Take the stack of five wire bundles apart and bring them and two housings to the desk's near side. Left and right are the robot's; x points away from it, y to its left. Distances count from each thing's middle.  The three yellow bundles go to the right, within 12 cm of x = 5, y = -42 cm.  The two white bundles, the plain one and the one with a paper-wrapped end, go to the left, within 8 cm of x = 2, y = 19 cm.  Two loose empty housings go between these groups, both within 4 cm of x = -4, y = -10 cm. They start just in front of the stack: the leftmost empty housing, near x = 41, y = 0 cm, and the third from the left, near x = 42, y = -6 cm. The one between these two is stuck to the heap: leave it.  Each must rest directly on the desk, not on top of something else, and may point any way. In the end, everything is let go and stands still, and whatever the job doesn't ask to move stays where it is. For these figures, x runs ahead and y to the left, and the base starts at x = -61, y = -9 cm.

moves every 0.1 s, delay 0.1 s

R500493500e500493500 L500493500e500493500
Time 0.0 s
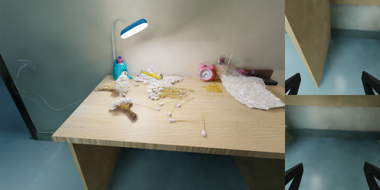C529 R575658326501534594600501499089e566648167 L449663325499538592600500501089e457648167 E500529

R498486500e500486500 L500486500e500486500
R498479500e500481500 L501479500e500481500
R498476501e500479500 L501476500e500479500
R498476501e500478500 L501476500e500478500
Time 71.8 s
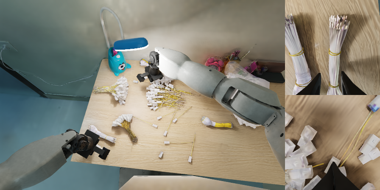C563 R513688369491599495448499586000e587609292 L440682273504600507457508410030e365588200 E500563

R502491502 L497467494
R501482501 L497480494
R500476501 L498494495
R501481503 L500501496
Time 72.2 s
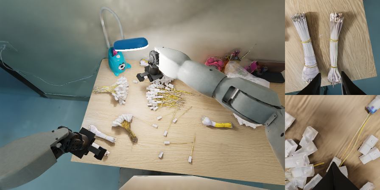C563 R513686368491600495448500586000e588608292 L439671273503600507456508410030e360578203 E500563

R501488505 L501501496
R501494503 L500500497
R501497501 L500500497
R502498500
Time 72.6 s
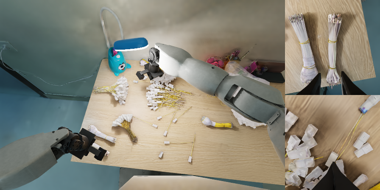C563 R512682369491600496448499585000e589607293 L439671272503600506457507410030e360579202 E500563

R501498501
R501498501
hold
R499498500
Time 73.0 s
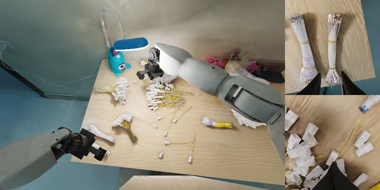C563 R513682369492600496448499586000e589607293 L439671272503600506457507410030e360579202 E500563

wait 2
R503494508503504499537
R506489515507509498537
R510488522509515500529
R512489526509518503509
R513495526507522506500
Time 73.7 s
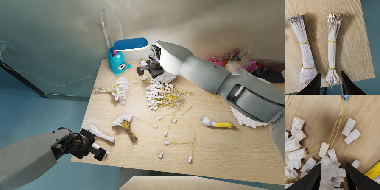C563 R514678376491599505462492592036e590607293 L439671272503600506457507410030e360579202 E500563

R514503524505525508500
R513511520504526510500
R512512518504526511500
R509515514503522509500
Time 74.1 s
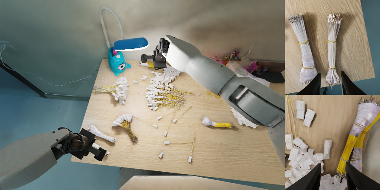C563 R520675389484597520499479598036e591609290 L439671272503600506457507410030e360579202 E500563

R506516513502518508500
R499515508501511505500
R494515502500505503500
R495511500
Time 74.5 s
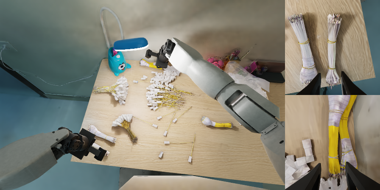C563 R523680395480594528523477595036e588614287 L439671272503600506457507410030e360579202 E500563

R495508499
R498503500
R500502499
hold
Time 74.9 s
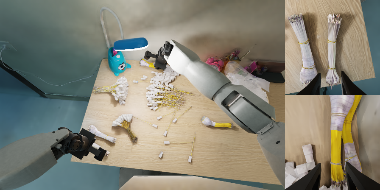C563 R522682395480594527523477595036e586615287 L439671272503600506457507410030e360579202 E500563

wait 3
R499505500500500500492
R498509502500500500492
R496512503499500500495
R495513503
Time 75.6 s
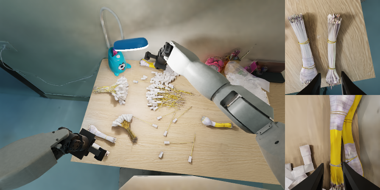C563 R522685396480594528523477595028e584615287 L439671272503600506457507410030e360579202 E500563

R494509503
R495507502
R497504501500500500472
R498503501500500500472
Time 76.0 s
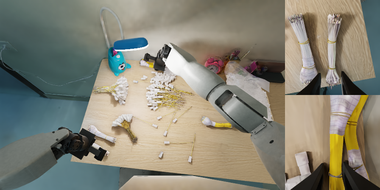C563 R521689397480594527524478595023e580616287 L439671272503600506457507410030e360579202 E500563

R498501500500500500483
R499501499500500500483
R499499496500495500483
R500497494500490500490
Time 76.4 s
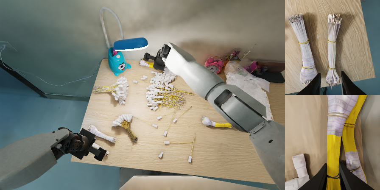C563 R520689398479594528523477595018e580615287 L439671272503600506457507410030e360579202 E500563

R503492491500487499490
R507487492500488499490
R510480492500491499490
R510471495501494499490
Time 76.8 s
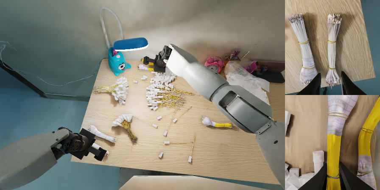C563 R520688392475594522508479597018e585615287 L439671272503600506457507410030e360579202 E500563

R506476499501497499490
R504487504
R502495503
R500497501
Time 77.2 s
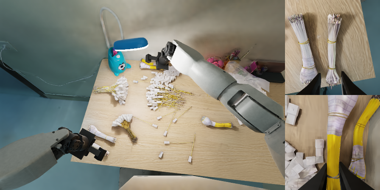C563 R522681391474594522504478598018e591613287 L439671272503600506457507410030e360579202 E500563

R500498501
R500498501
R500498501
R499498501
R499498501
R499497500
R500497501
R501498501
R501498501
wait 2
R507490492499500500490 L508497510499499496489
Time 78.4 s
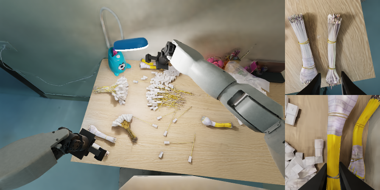C563 R522681391475594522504478598017e591613287 L439671272503600506457507410030e361579202 E500563

R512481485497500501490 L517495520499498492489
R520478477496500501490 L527491533499496487486
R528480476496501500490 L531488542500495485494
R532486470496501499490 L532487544499495485492
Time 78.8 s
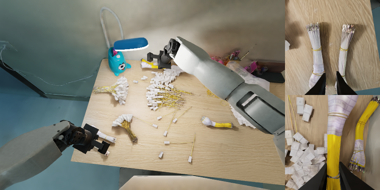C563 R525673386474595519503481598017e599612285 L446670278515599503461509408014e364588203 E500563

R530492465496501500490 L533487544499495485500
R531497460497501500490 L535487545500495484492
R533501458497501500490 L534487545500495484500
R537503455496501500490 L534490544500495486500
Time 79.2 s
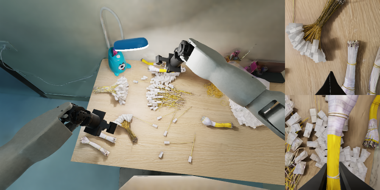C563 R536669374475595516504484599017e614612277 L459667294535594502470514406000e374605207 E500563

R539503453496502500490 L535491545501495488500
R541501451497502500490 L537494546502494491500
R542501448497501500490 L538496545503494493500
R543504446497501499490e541495451 L538498547503494495500
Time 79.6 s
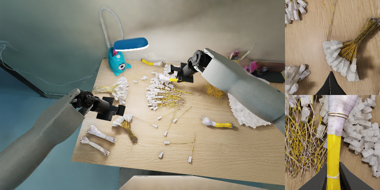C563 R550668356474596513505488599017e630611264 L471666310547588506479518404000e386619216 E500563

R544505447498502499490e539492449 L538498549504493496500
R543508445 L540497552504492496500
R542510441499501500490 L541497551504493495500
R544511444499501499490 L539499552504493496500
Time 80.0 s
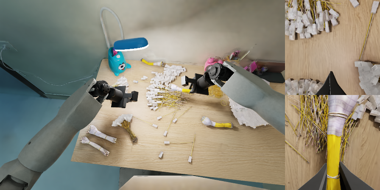C563 R565668339475596513507488599017e645607247 L485667327550585514489522403000e401629228 E500563

R542509447501501499490 L535501553504493497500
R539507449 L526505550503495500500
R538508448500501499490 L517508547502496503500
R538508448 L508510545502496506500
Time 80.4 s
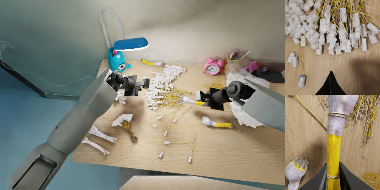C563 R580670322475595516508486599017e659597230 L497671346550584520497525403000e416635241 E500563

R537508450500501499490e526454462 L501511546503496508500
R535507453e523452468 L499511547504496511500
R533508454501501499490e521448474 L500511548505495513500
R529511451e519446479 L504509543504495513500
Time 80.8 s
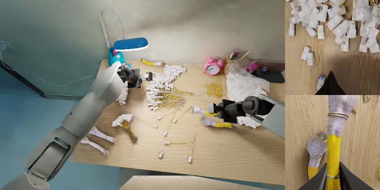C563 R591672309476595519510483598017e667582218 L496679362536590526499528404000e424633253 E500563

R529512451500500499490e517444485 L506508538503496512500
R526512457501500499490e513451490 L505507526500498508500
R521512462502500499490 L503505516498499504500
R515513467 L503503508
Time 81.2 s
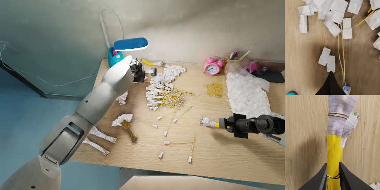C563 R601676295477594523510479597017e673566213 L498684374522593529498530405000e432631263 E500563

R512513468500499500490 L500502505
R507507481 L501501502
R503502492
R499499498 L501498500
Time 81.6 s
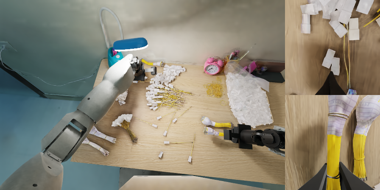C563 R605681285477594524510478597017e674558212 L498685376521594528499529404000e434630265 E500563

R498498499 L501498500
R499498499 L501498501
R499498499 L500498501
hold
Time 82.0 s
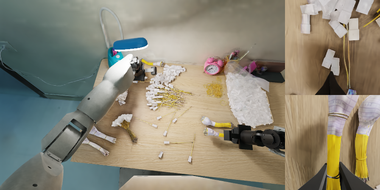C563 R605680285477594524509478597017e674558212 L498685376521594528499528404000e434630265 E500563

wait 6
R500506500 L500502499
R500513501 L500506499
R499517500 L500508499
R499517498 L500509499
R499513498 L501507498
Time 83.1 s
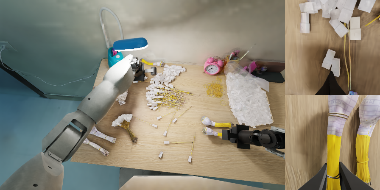C563 R605684286476594525510477597017e673563211 L497687376521594528499529404000e435630265 E500563

R499510498 L502505498
R499507498 L499501499
R500505498 L495500500
R500503498500500500514 L490500501
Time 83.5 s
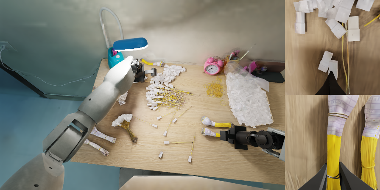C563 R604688286476594525510477597017e673566210 L498688376521594528499529404000e435630265 E500563

R500502498500500500513 L487501501
R500495496500500500512 L486500501
R500488495 L487500501
R500478492 L493495500
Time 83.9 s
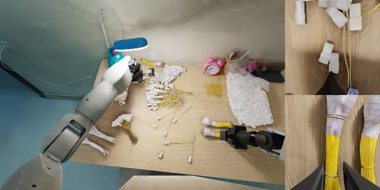C563 R604687286476594526511476597028e673565211 L494688376521594528499529404000e433630265 E500563

R501471490 L497489499
R502468490 L499487499500500500525
R504468490 L500488500500500500525
R504481493 L499493500500499500521
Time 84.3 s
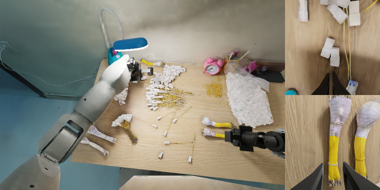C563 R603676283475593525511477597028e675553213 L493686376521594528498529404013e432630264 E500563

R504493496 L498496500
R501501498 L498498500
R500501497 L498498501
R500501498 L498498501
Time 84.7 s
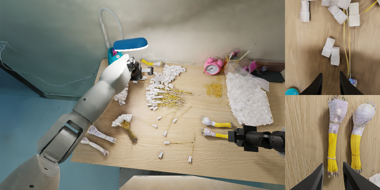C563 R604672283476594525510476597028e675546215 L493685376521594528499529404025e431630264 E500563

R501501498
hold
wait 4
L506500499499500500475
L511501499500500500475
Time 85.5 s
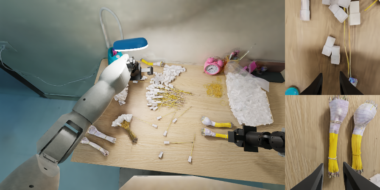C563 R604672282476594525510477597028e675546215 L493685376521594528499529404019e431630264 E500563

L513504499500500500488
L515506498
L510508499
L505509501
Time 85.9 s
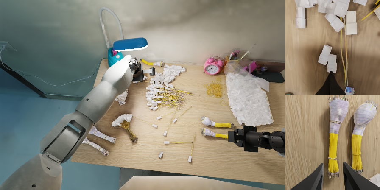C563 R604672282476594525510477597028e675546215 L496687375521594527499528404000e433630265 E500563

L501507501
L501505500
L498502500
L495501501
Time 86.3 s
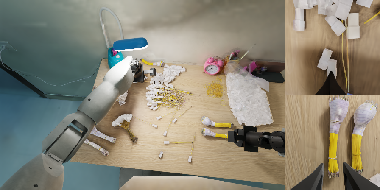C563 R604672282476594525510477597028e675546215 L497688376521594527500528404000e435630265 E500563

L491501501
L488501501
L487502501
L489502500
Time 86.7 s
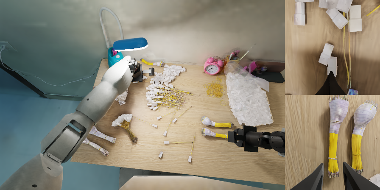C563 R604672282476594525510477597028e675546215 L494688376521594528500528404000e434630265 E500563

L496496499
L500489499
L501487500500501499525
L501486501501501499525
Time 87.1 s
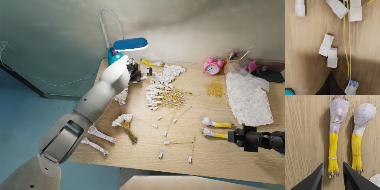C563 R604672282476594525510477597028e675546215 L492687376521594527499528404003e432630264 E500563

L500492500500500500520
L500496500
hold
L501498501
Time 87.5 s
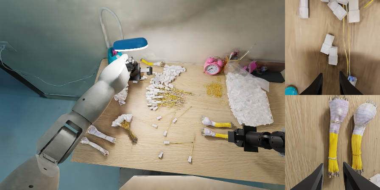C563 R604672282476594525510477597028e675546215 L492685376521594527499528404025e431629264 E500563

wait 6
L506502499496500501500
L512505498491501501500
L514507500488501501500
L514506503489501501500
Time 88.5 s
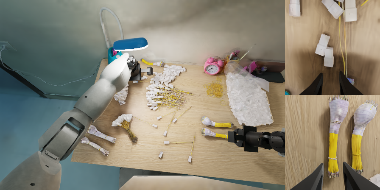C563 R604672282476594525510477597028e675546215 L493688375519596519499519402025e433628267 E500563

L508505504493501501500
L504506502497501500500
L502505500
L500506498
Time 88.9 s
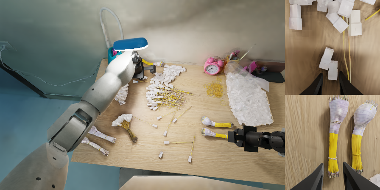C563 R604672282476594525510477597028e675546215 L496689376519598511497512401025e439626273 E500563

L500503498
L500502498
L500502498
L500502498
L500502498
L500502498
L500502498
L500502498
L500501498
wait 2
L500501498499500500493
L500501497499500500493
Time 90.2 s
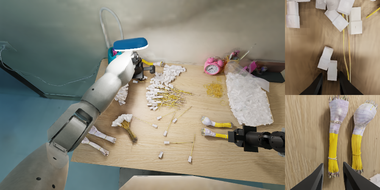C563 R604672282476594525510477597028e675546215 L496690376519598510498511401024e439626273 E500563

L500500498500500500487
L500500500501500501492
L500500501501499501495
L499500502
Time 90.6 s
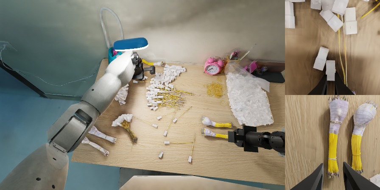C563 R604672282476594525510477597028e675546215 L496690375520598509497510400011e439626273 E500563

L499500502
hold
L499495501503500500500
L498491501505500500500
L497484498508500500500
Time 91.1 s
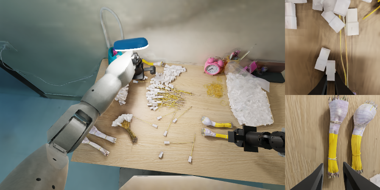C563 R604672282476594525510477597028e675546215 L496690375520597512497512401011e438627271 E500563

L495476499512500500500
L496480502509500500500
L496488503503500500500
L497493504
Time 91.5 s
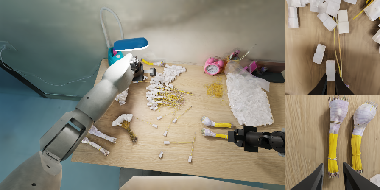C563 R604672282476594525510477597028e675546215 L495687373519596521497522403011e433629266 E500563

L500490505
L501489506
L501489506
L500492505
